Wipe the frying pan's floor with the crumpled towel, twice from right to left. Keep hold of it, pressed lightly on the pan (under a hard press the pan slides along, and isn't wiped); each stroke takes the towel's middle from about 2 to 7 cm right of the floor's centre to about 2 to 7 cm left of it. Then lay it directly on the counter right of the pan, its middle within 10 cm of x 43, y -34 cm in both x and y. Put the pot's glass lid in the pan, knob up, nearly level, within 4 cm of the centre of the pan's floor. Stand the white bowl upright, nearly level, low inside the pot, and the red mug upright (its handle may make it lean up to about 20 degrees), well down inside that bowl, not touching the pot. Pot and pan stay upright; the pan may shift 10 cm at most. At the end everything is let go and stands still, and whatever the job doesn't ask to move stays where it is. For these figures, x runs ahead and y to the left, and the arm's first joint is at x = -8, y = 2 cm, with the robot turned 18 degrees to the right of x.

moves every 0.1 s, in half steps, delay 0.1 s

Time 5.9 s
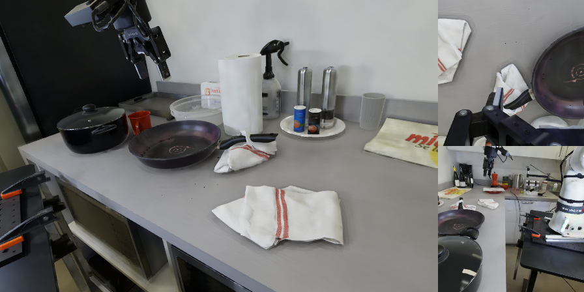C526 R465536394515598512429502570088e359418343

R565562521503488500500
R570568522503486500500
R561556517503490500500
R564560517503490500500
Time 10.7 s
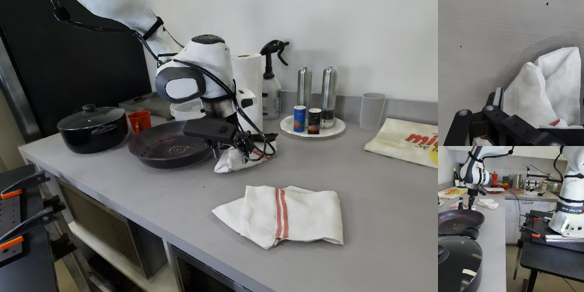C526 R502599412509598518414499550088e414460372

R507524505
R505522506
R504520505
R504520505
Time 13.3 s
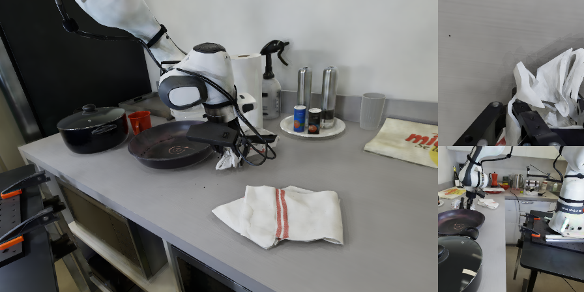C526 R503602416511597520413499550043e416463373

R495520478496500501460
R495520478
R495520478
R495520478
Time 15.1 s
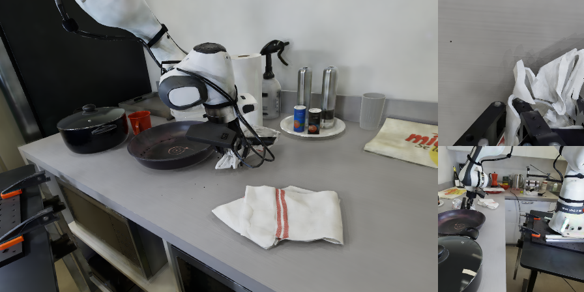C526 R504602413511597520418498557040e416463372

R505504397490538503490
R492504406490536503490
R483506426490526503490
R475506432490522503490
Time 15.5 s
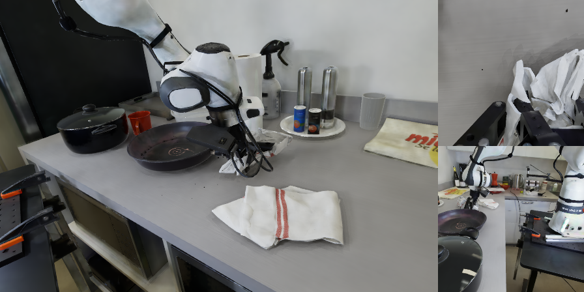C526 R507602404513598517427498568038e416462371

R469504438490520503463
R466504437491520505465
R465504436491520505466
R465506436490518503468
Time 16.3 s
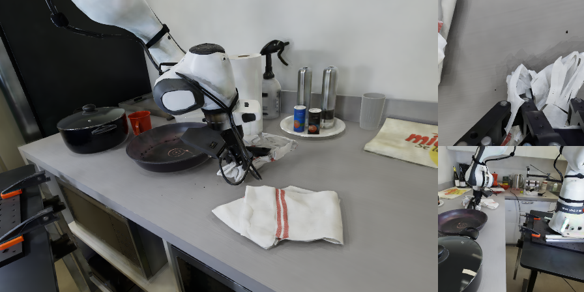C526 R506601399515598516435498576031e415460371

R466506453491510505490
R468506456491508505490
R468506459491508505490
R468506459491508505490
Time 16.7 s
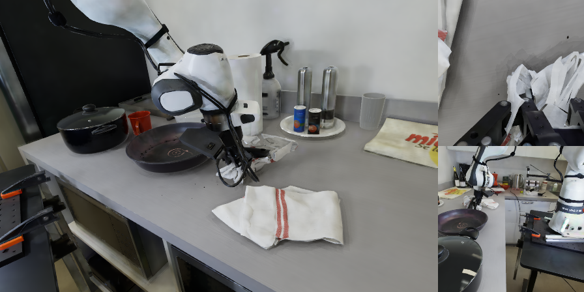C526 R505601398515598515436498577030e415460370

R470506460491508505490
R470506460491506505490
R470506460491506505490
R470506460491506505490
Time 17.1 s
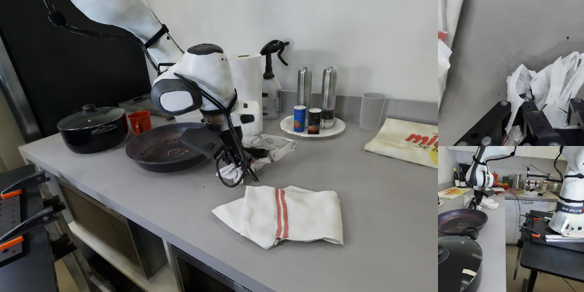C526 R505601398515598515436498577030e415460370

R470506460491506505490
R470506460491506505490
R470506460491506505490
R470506460491506505490
R470506460491506505490
R470506460491506505490
R470506460491506505490
R471506462491506505490
R471506462491506505490
R471506462491506505490
R471506462491506505490
R469506463491506505490
R469506463491506505490
R469506463491506505490
R469506463491506505490
R469506463491506505490
R469506463491506505490
R469506466491506520490
R468504472491506536490
R468504474490504550490
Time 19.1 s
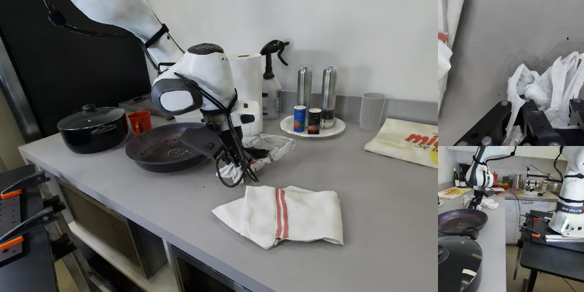C526 R505601398511598515437495577030e415460370

R473504481489504559490
R476508481488502551490
R475512479489502546490
R462518467487502532490
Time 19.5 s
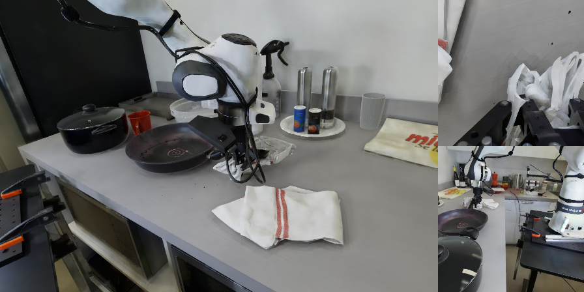C526 R503599397488598516439480577029e417463369

R446522457487504522490
R425522445486504514490
R413522437486502514490
R404518432486502514490
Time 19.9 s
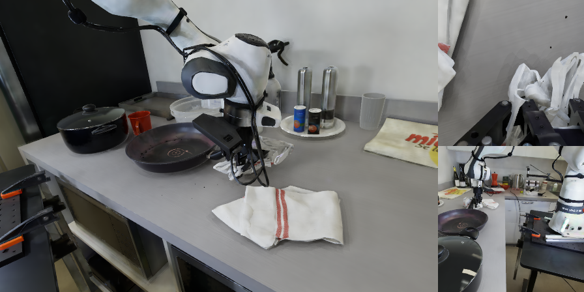C526 R501599396484597516440477577029e418464368

R411516437487502513490
R412514438486500512490
R413514440488500510490
R416514443488498510490
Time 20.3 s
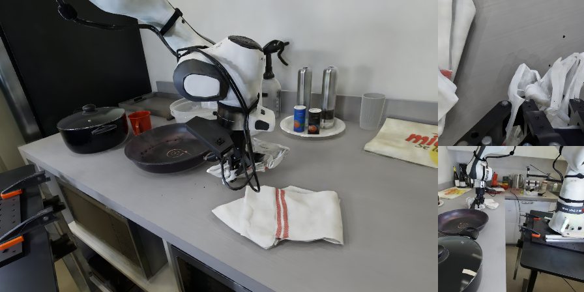C526 R497600392484597516442478578029e417461367

R417512444489498512490
R421512446489498512490
R422512448489498512490
R425512448491500511490
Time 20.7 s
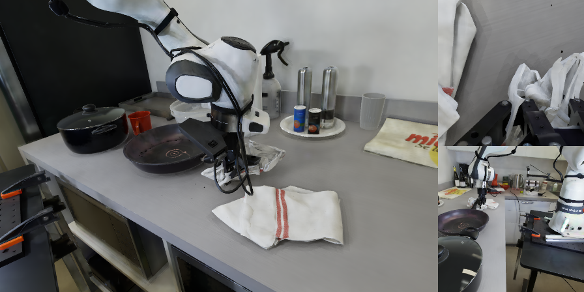C526 R494600390483597515442478578029e416459367

R426512449491500511490
R432512453491500511490
R436512457491498511490
R441512461491498511490
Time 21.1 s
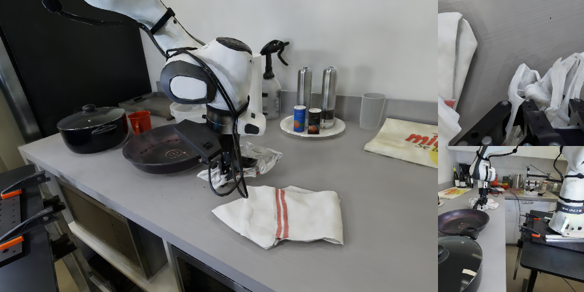C526 R491600388483597515442478578029e415457366

R444512464492498509490
R446512464491500508490
R446512464491500508490
R448512465491500511490
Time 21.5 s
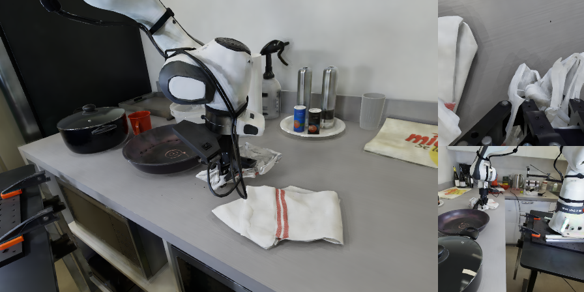C526 R491600388483597515441478578029e415457366

R448512465491500511490
R449512467491500511490
R449510467491500511490
R473510486491496502490
R497510505492494494490
R517510520493492485490
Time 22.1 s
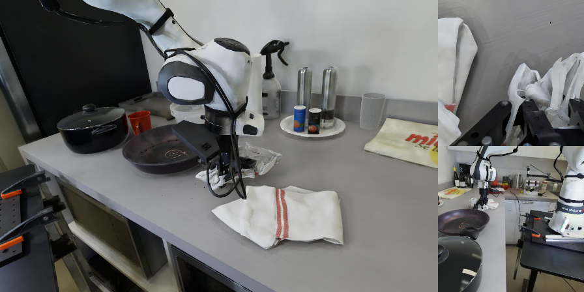C526 R491600388483598515441478578029e415457367

R532510541493492480490
R542512556494490477490
R548512564494490474490
R555510572494490474490
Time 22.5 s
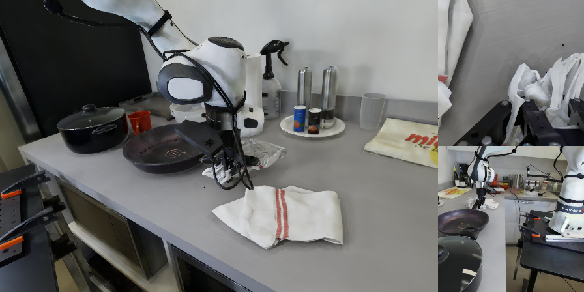C526 R497600395494599515436485575029e414458369

R559510573495490473490
R564510574495490473490
R574508561495492475490
R585506546496494477490
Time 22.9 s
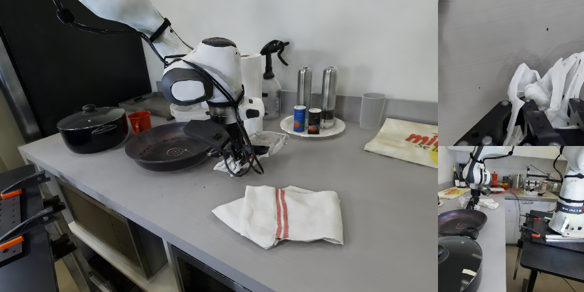C526 R505600406507599515431494572028e415462373

R595506517497496484490
R606506493497500490490
R612506469496500493490
R615506454496502495490
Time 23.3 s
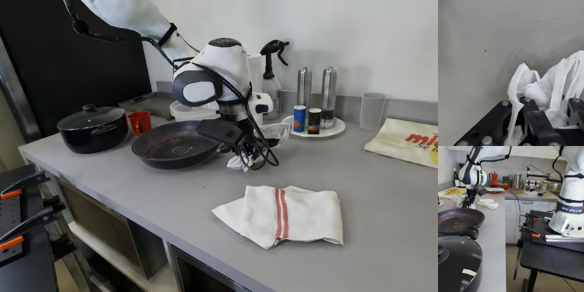C526 R516601409512598516429497570028e418468373

R610506447495502497490
R597504451493500498490
R583502459493500498490
R559502471494498499490
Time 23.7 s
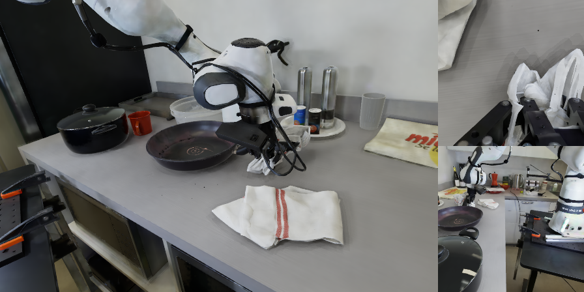C526 R528601402513598516430498571028e422476370

R548502476493498501490
R539502478493498501490
R535504479491498502490
R530504480491498502490
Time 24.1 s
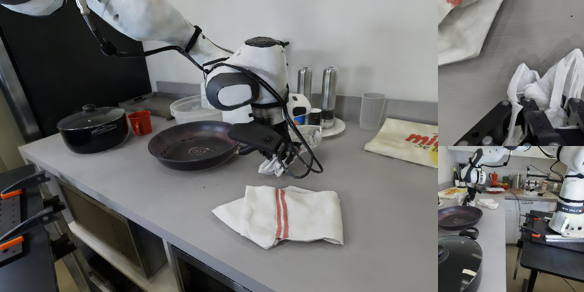C526 R534601400514598517430498571028e424481368

R527504480491498502490
R525504480491500502490
R523504481491500502490
R520504481491500502490
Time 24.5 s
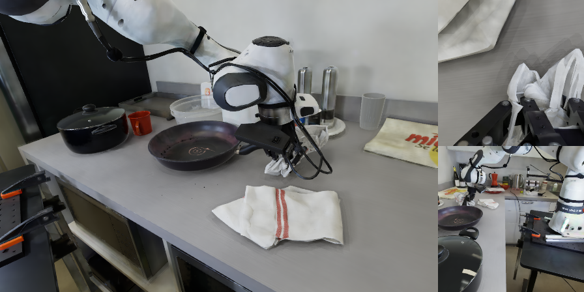C526 R538601399514597517430498571028e425484367

R514504483491498502490
R508504485490498503490
R503504487490498503490
R501504489490498503490
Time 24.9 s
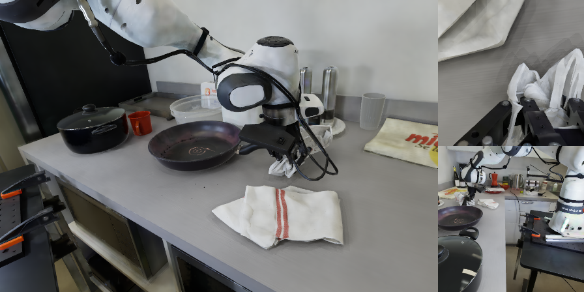C526 R540601398514597517429498571028e426486366

R498504488491500502490
R498504488491500502490
R498504488493500504490
R497504490493502504490
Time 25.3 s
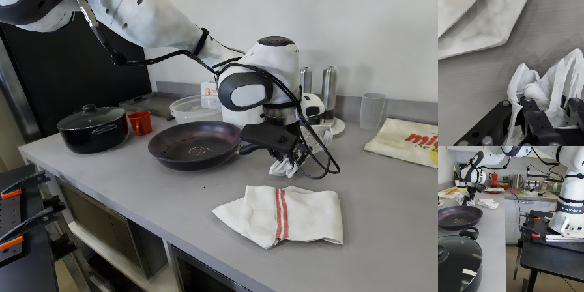C526 R540601398514598516428499570028e426487366

R496504493494504502490
R496504495
R496504498
R497502500
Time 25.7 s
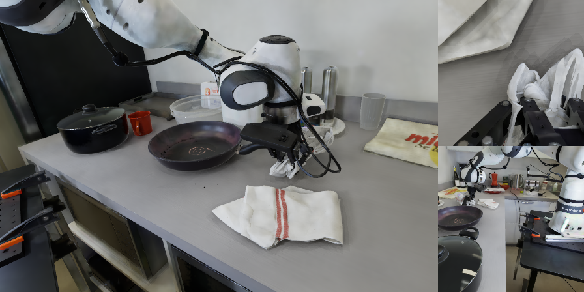C526 R540601397513598513429500571028e426488366

R497502500
R497502500
R497502500
R497502500
R497502500
R497502500
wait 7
R505502496
R511504491
R515504487
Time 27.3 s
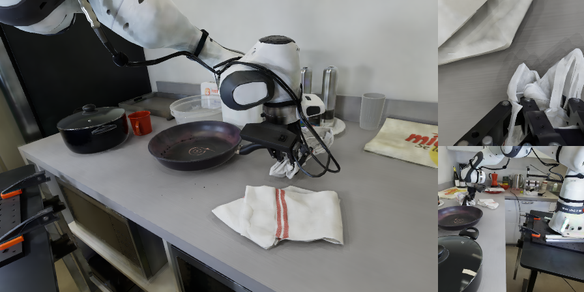C526 R540601397513598513430500571028e426488367

R521504485
R524504482
R530504480
R533504477
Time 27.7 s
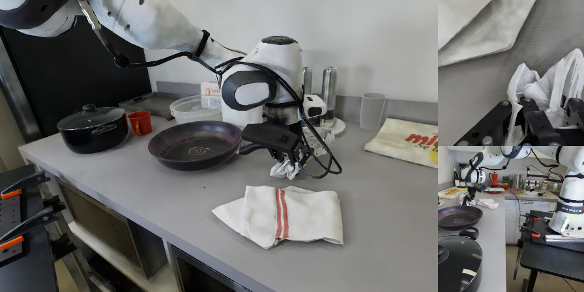C526 R540602396512598513430499571028e426489366

R532504479
R528504484
R525504487
R522504489
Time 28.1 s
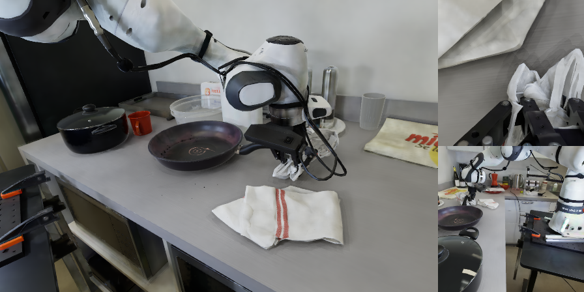C526 R542602395511598513430499571028e427491365

R522502489
R519502489
R519502489
R519502489
R519502489
R539496475499498493490
R560490463497498490490
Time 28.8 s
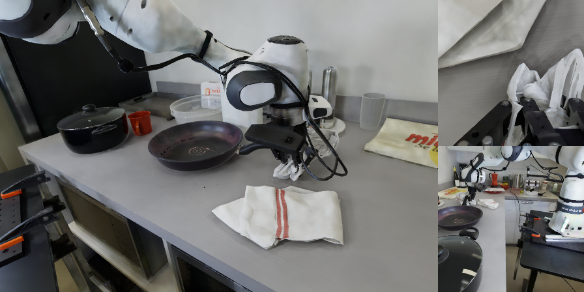C526 R542602395512598513430499571028e427493364

R578486450494498487490
R589486444493500485490
R584462454496498485490
R577440464496496485490
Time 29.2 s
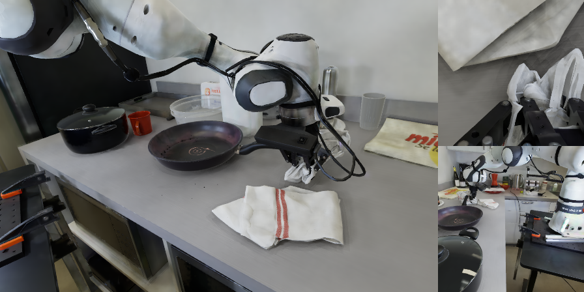C526 R550600387515598509429504570028e428499362

R559408480498492488490
R543380493501488492490e504466489
R517356499502484493490
R495340497502482496490
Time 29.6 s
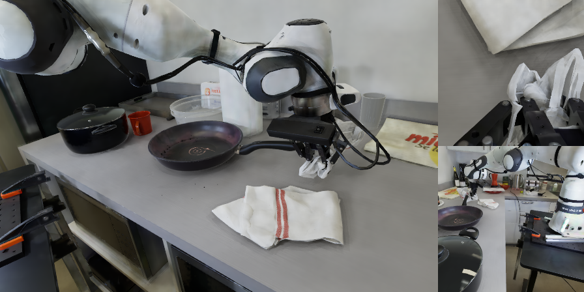C526 R557591384519598508427509568028e428500359

R469328494504480499490
R465364498503484500490
R450364500504482502490
R455408506504486502490
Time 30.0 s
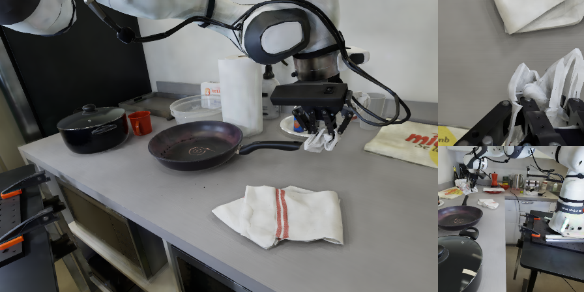C526 R556572382519598509424509564027e427485359

R464438507504488499490
R474460509504490499490
R485472510505492496490
R493474511505494496490
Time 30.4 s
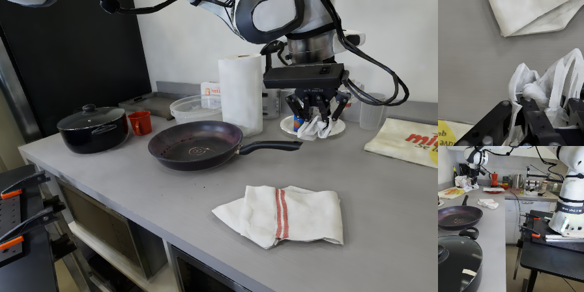C526 R551568381517598509422508562027e425475360

R499470514506494495490
R499470511505494496490
R499476508503496497490
R500488503
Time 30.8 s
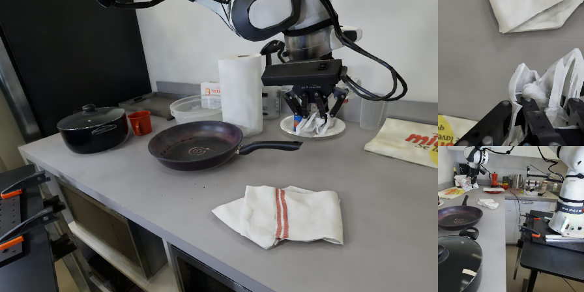C526 R551564383519598510420509560027e424472360

hold
R502506499
R504508499
R504506499
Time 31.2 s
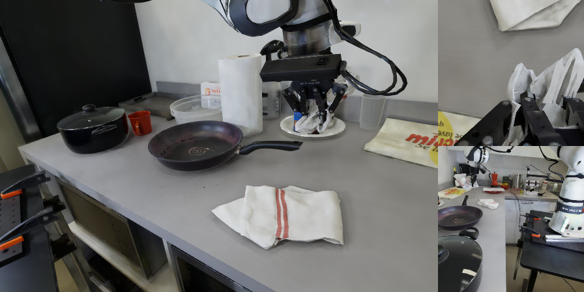C526 R550564383518598511420509560027e423471360

R506502501
R506502501
R507502502
R505502503
R505502503
R505502503
R507502502
R507502502
R506502501
R504502499
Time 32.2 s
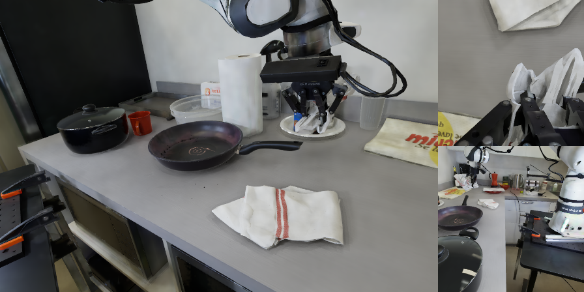C526 R551564383519598511420508560027e424471359

R503500500
hold
hold
hold
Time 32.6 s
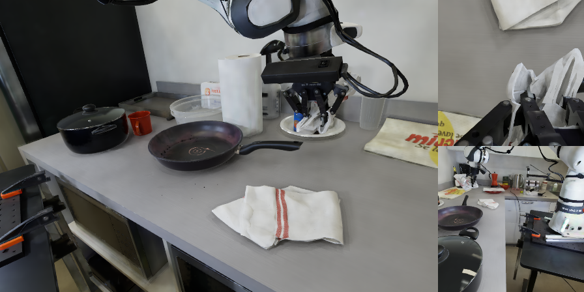C526 R551564383519598511420509560027e424472360

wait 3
R470500514498496504490
R445500528498492507490
R417498541498488510490
R420494535496490508490
R410486536495488509490
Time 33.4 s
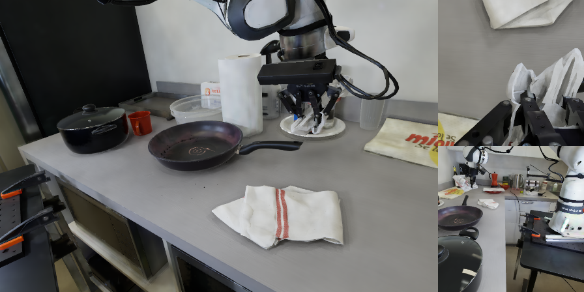C526 R546566388516598511418506557027e422469361

R400484534495488509490
R390484534493486511490
R406486524494488508490
R403486524492488506490
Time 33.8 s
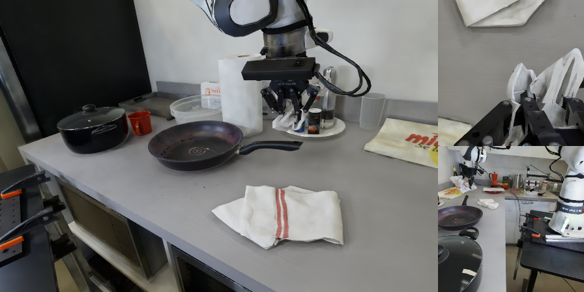C526 R536565395510599512415503552027e419463364

R399486522492486506490
R390488527491484508490
R406486518492488506490
R404486520491486505490
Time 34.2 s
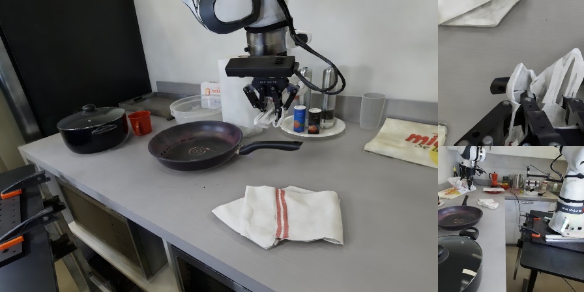C526 R526565401505599511412500547027e415457366

R400486521490486506490
R391486526490484506490
R408486517491488505490
R403486518491488505490
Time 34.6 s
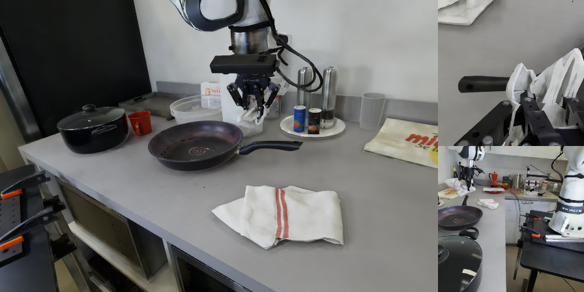C526 R515565407501600509409497542027e410452368

R400486518491488508490
R391486523491486508490
R408486514490488506490
R403486515490488506490
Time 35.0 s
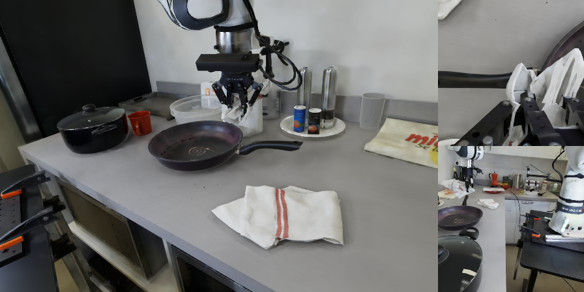C526 R505565413497600508407495536027e406448369

R398486515489488509490
R389486520489486509490
R405486511489490509490
R404496510489488509490
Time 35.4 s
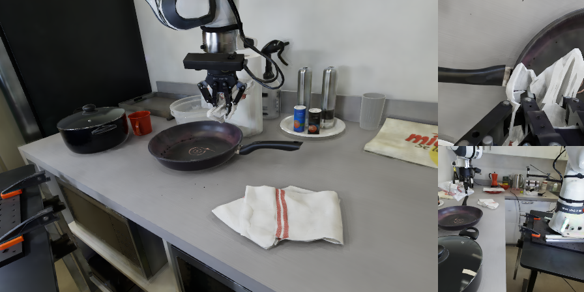C526 R495565419493600506405492530027e403445371

R401506510488488510490
R395516512486484512490
R413510505486488509490
R423526502486486509490
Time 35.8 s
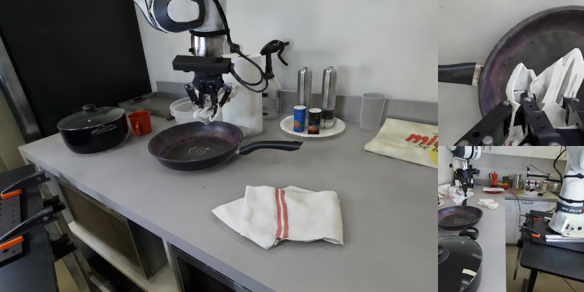C526 R484568424488599503404487523027e401444373

R432544497488486510490
R434562495486484512490
R450554493489486509490
R464566488488484507490
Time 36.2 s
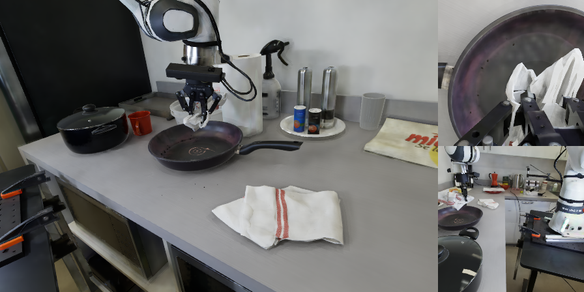C526 R476575426482598500403483519027e402446375

R476574484490484506490
R486582483490484506490
R494564487493486504490
R503560487494490499490
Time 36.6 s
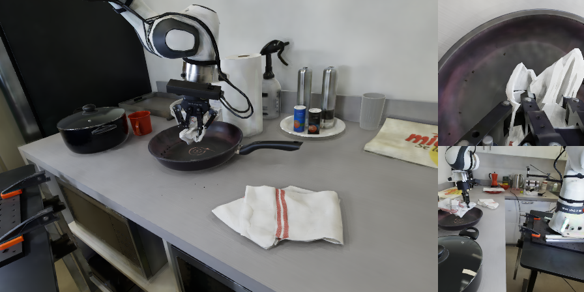C526 R473586424478597496403478514027e405451377

R508550485496492498490
R510546481497494497490
R509540480497496497490
R509534480496496495490
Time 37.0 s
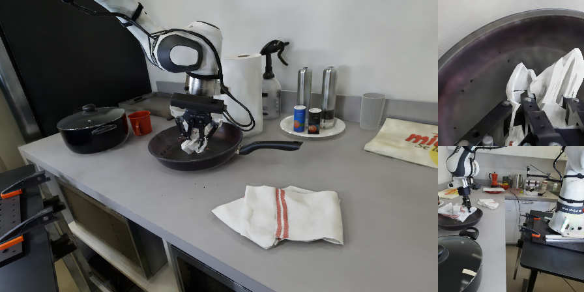C526 R474593423477597495403478513027e407455379

R506522485496496498490
R503520487496496498490e511508491
R501518489496496498490
R501522486496496498490
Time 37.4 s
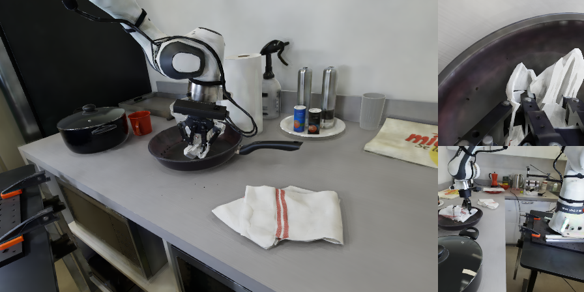C526 R475596422477597495403478512027e409457378

R500524484496496498490
R500526484495496497490
R498524486495496497490
R497520487495496497490
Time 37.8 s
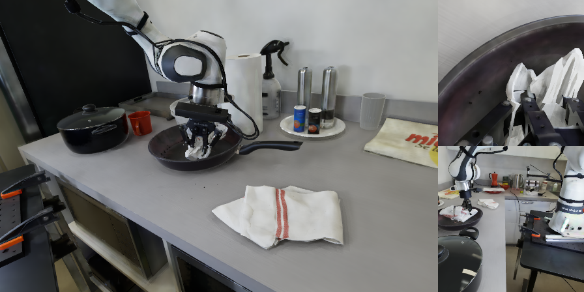C526 R476597421478597495403478512027e410458378

R495516488496496498490
R494514490496496498490
R494514490496496498490
R491514489496496498490
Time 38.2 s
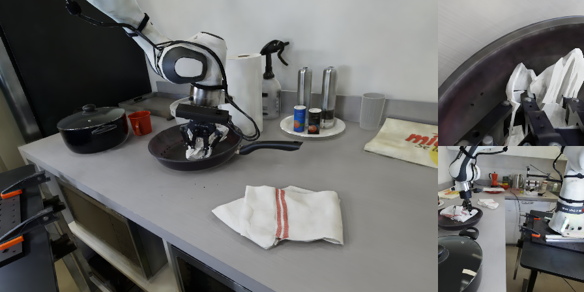C526 R476598421478597495403479512027e410459378

R491512489
R489510491
R489506493
R489504493
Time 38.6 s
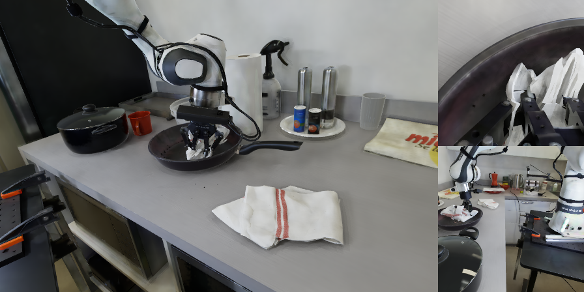C526 R476599421479598494403480510027e411459378

R489504493
R489504493
R478506508
R468508521
R446508535
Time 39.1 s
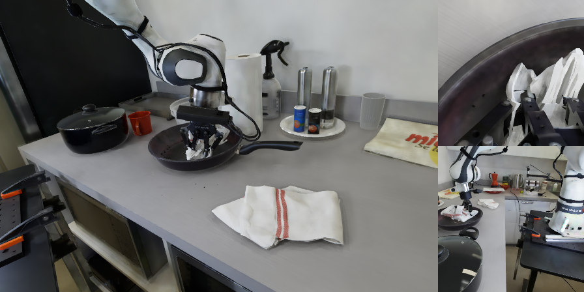C526 R476599421479598494403479510027e411459378

R430506548
R420504554
R416500552
R421502543
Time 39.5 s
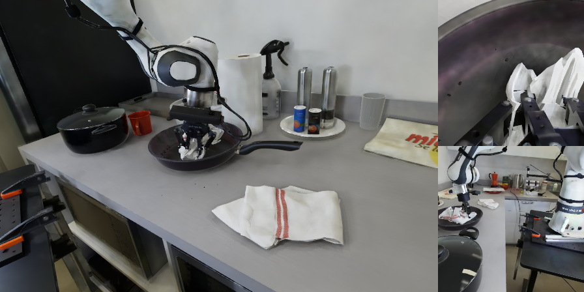C526 R468600428479598494403480510027e409459380

R427502535
R438500526
R444500521
R445494522e478480511
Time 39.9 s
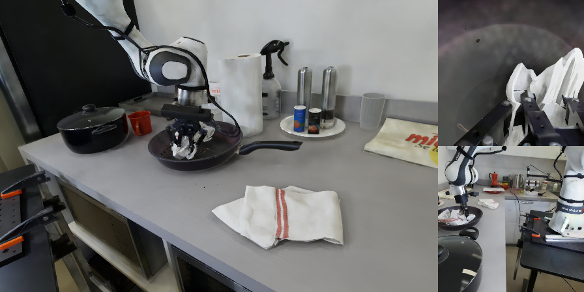C526 R464600431479598493402480509027e407457382

R442494525
R451488520
R450490521e476478509
R447490524
